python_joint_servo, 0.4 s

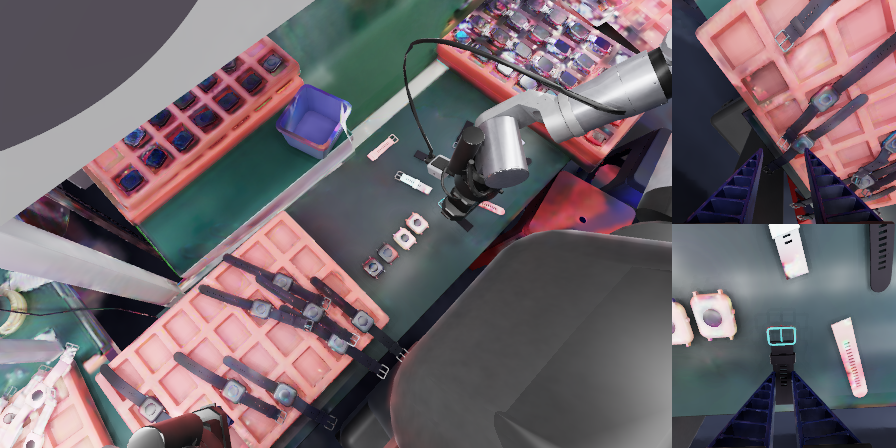R joints -60 -94 97 -118 -73 44 -41, 199 -383 44, 0 0 -100, -5 -100 0, 18. L joints -16 66 -12 -144 73 105 -32, 207 249 167, 0 0 -100, 87 -49 -1, 44. Camera 176 39 862, 24 -23 -94, -70 -71 0
right.servo_j([-1.052, -1.644, 1.693, -2.067, -1.282, 0.761, -0.720])
right.gripper.move(0.018)
left.servo_j([-0.281, 1.149, -0.213, -2.505, 1.269, 1.836, -0.560])
left.gripper.move(0.044)

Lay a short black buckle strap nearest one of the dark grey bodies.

right.servo_j([-1.032, -1.657, 1.673, -2.054, -1.322, 0.736, -0.369])
right.gripper.move(0.000)
